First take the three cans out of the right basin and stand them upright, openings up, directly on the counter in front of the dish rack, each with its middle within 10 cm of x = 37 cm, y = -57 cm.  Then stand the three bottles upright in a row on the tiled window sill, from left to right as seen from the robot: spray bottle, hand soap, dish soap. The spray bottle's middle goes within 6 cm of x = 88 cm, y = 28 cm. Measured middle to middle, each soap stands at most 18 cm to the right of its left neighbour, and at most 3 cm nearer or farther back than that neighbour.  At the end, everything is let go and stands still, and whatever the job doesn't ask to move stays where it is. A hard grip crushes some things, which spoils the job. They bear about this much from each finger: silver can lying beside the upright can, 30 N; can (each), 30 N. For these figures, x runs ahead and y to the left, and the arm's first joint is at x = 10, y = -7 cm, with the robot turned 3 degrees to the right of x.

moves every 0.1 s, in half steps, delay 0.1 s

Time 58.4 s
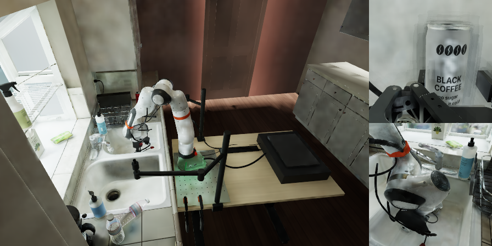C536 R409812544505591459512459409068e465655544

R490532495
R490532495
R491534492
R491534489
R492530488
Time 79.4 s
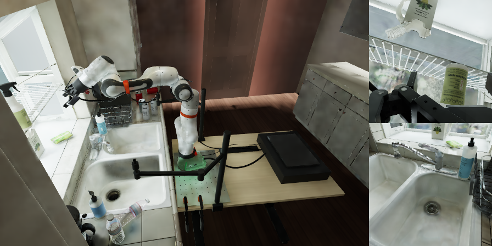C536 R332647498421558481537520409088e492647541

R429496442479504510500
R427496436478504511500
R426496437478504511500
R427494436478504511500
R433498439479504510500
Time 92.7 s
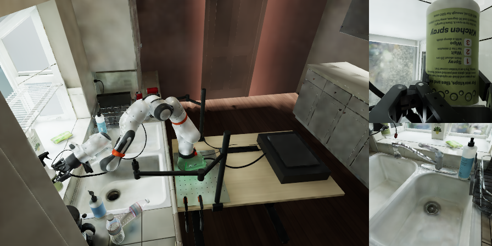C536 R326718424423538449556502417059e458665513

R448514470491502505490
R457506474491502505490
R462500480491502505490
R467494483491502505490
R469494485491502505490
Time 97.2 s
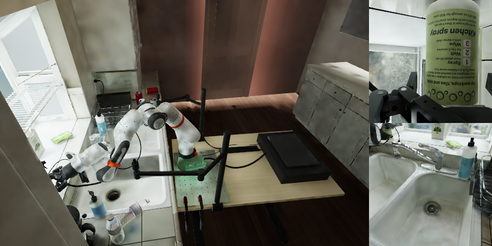C536 R319729419422534448555500417088e450674507

hold
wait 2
R522486513
R543472526
R566464538500498497500
R583462545
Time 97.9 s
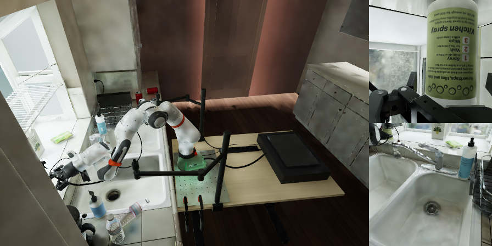C536 R321727421421534448555501417088e452672509

R593462547503496495500
R581474536503496495500
R587482534505496493500
R593488532506494492500
R600490531508494491500
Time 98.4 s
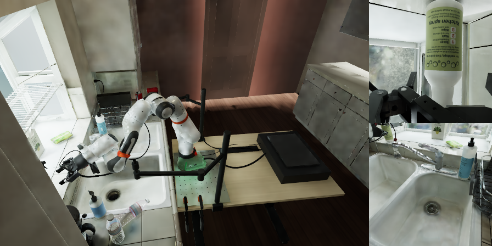C536 R334721429422535448556501417088e462661515

R583492524508494494500
R589498521509492492500
R592506519511492488500
R602512518512492487500
R584508512511492488500
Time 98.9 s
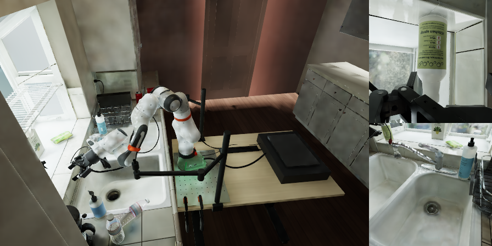C536 R349720433425540447558502419088e472654522

R588508511511492488500
R590510510511492488500
R598514511512490487500
R582510507511492488500
R584512500511490488500
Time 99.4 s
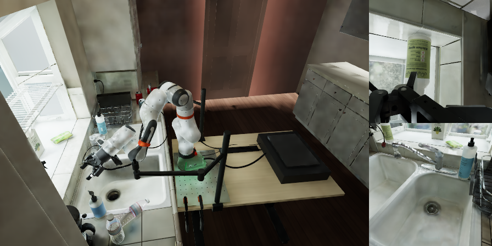C536 R364723436430548447562503421088e483650528

R584516491512490487500
R594520483512488487500
R575514483509490489500
R566518473510490487500
R557524462510490487500
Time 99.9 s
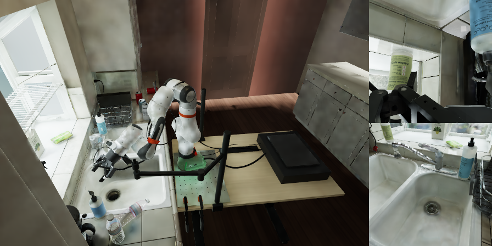C536 R380727435437556446567503426088e491647533

R552526453510490484500
R543524455508492485500
R530514464505494488500
R517508467503496492500
R510504468503498492500
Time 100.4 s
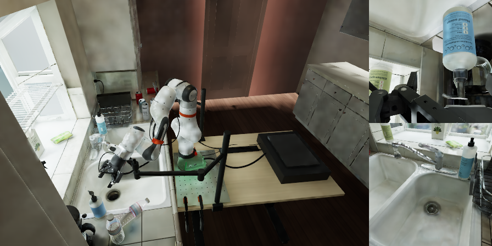C536 R390733429445564446572503431088e493647534

R505504469503498492500
R504502468502498493500
R501500465502498493500
R499500464500498494500
R494500465502498493500
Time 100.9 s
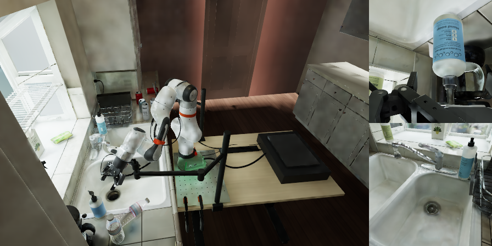C536 R394736427449566446574502432088e493647534

R494502465503498495500
R488500468
R484496472
R484496475
R484494475
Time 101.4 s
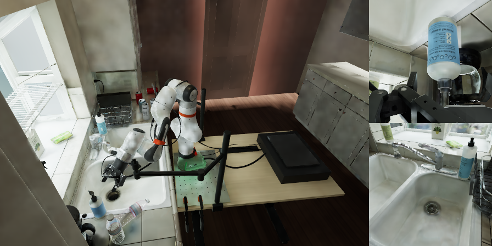C536 R395737425450568446574501433088e493647533

R485494476
R484494475
R486494478
R489496483
R492498491
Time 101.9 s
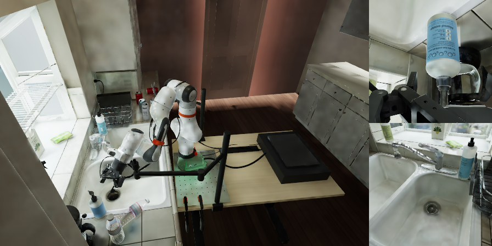C536 R394736423451569446575501434088e492647532

R496500498
hold
R501500504
R504498505
R504498505
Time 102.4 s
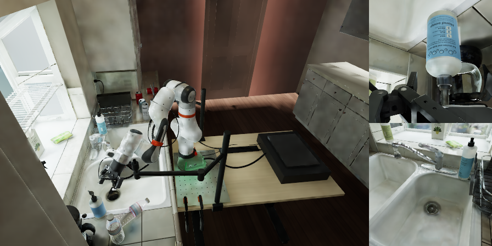C536 R393736422451569446574501433088e491648531

R505498503
R504498505
R504498505
R504498505
R504498505
R504498505
R504500505
R504500505
R503502503
hold
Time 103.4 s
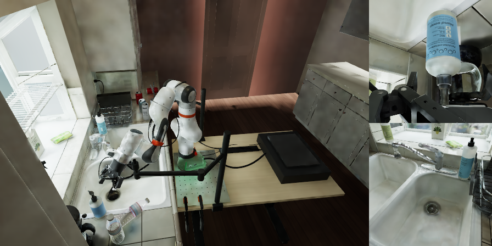C536 R393736422451569446574501433088e491648531

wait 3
R486516486
R474532472
R462550459
R453556448
R448554442
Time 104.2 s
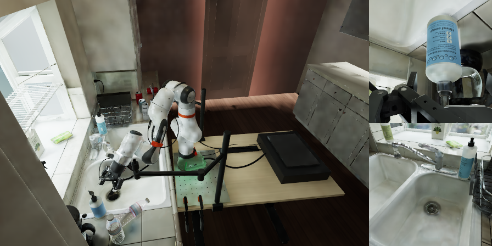C536 R392740421452570447574501433088e489648529

R448546445
R455532454
R462524459
R468520462
R472518464
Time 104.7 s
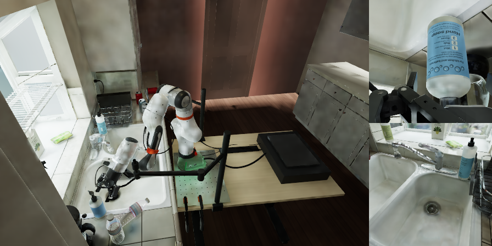C536 R387747416452570447574501433088e482651522

R473518465
R474518467
R473518468
R473518468
R475516471
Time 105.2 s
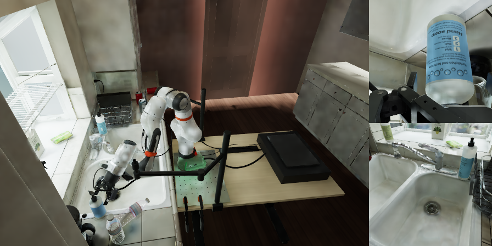C536 R385749414452570447574501433088e479653519

R478512474
R481508477
R483504480
R484504482
R489506483
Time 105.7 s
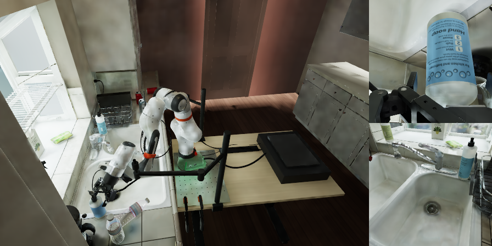C536 R384750412452570447574501433088e477654517

R491506487
R495504491498500501460
R497500497498500501460
R500498503500500500460
R501496504500500500470
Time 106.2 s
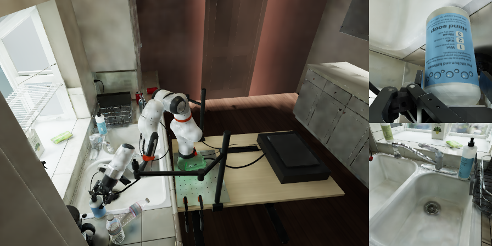C536 R382751410451568446574501433069e476655515

R504498505500500500480
R504498505502500499486
R504500505502500499486
R504500505502500499486
R504500505
R504500505
R504500505
R504500505
R504500505
R504500505
R504500505
R504500505
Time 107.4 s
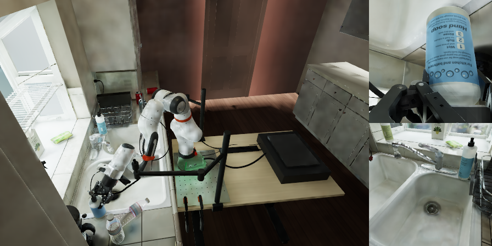C536 R382751410451568446574501433059e476655515

R503500503
hold
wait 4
R495470504498502501490
R490444506
R468404522498506501490
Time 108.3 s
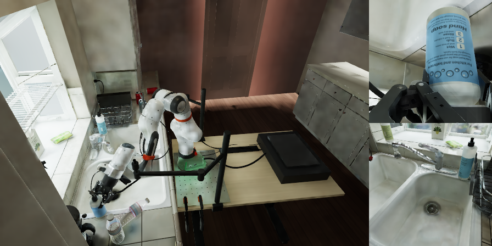C536 R382751411451569447574501433059e477654516

R449370533497510503490
R421356549495514504490
R405358558495518504490
R403382556495518504490
R408406549495516504490
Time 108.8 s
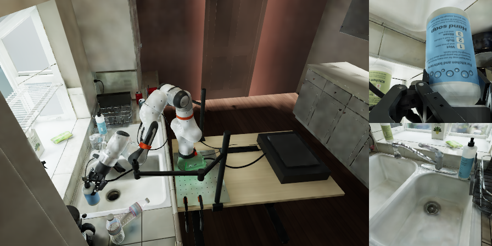C536 R373733421447570451569501427059e482651524

R415424539495514504490
R435444519497508503490
R432446519497508503490
R429442521495510504490
R417436529495512504490
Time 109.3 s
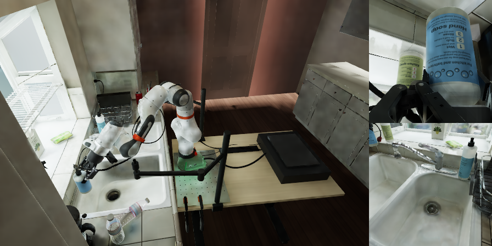C536 R362724430444570456563501422059e482650527

R427444520495508504490
R423446521495510504490
R419448519495510504490
R409446522495510504490
R419454513495508504490
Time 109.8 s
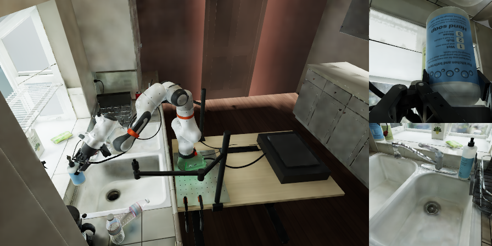C536 R351716439440569460556501417059e481650528

R410462511495508504490
R403468509498508504490
R391470514498508504490
R405474505498506504490
R399484502497506505490
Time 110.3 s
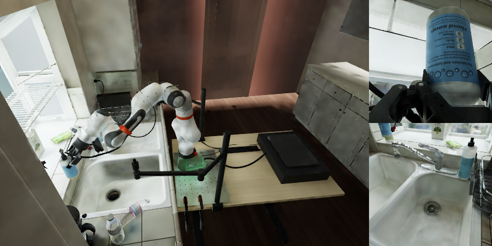C536 R341713446438570464550500413059e478651527

R395496497497504505490
R387506499498504504490
R401504495500502506490
R407520490500502506490
R418532483498500507490
